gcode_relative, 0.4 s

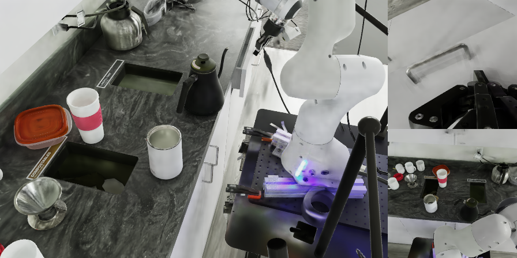R 251 -599 -73, 39 11 -92, 31 92 24, 0. Camera 121 816 830, 20 -68 -70, -96 -28 0

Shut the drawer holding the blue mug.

G91 G1 X26.0 Y0.1 Z-4.5 A-2.3 B-4.1 C1.6 S0.3
